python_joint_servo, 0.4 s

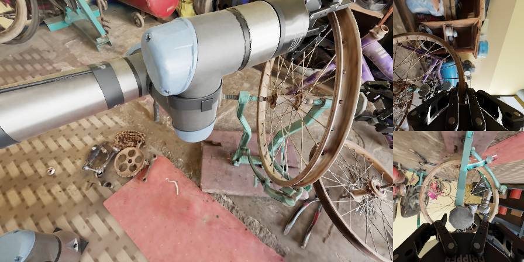R joints -85 -128 -53 -182 170 -11, 588 -269 404, -26 97 1, -96 -26 -15, 76. L joints -123 -104 -85 7 81 -89, 545 -103 615, 75 -66 -3, 1 -3 100, 17. Camera 152 4 751, 54 19 -82, 33 -94 -1
right.servo_j([-1.486, -2.227, -0.920, -3.172, 2.965, -0.190])
right.gripper.move(0.076)
left.servo_j([-2.141, -1.810, -1.481, 0.117, 1.415, -1.551])
left.gripper.move(0.017)

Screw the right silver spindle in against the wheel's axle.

right.servo_j([-1.487, -2.230, -0.912, -3.187, 2.962, -0.654])
left.gripper.move(0.000)
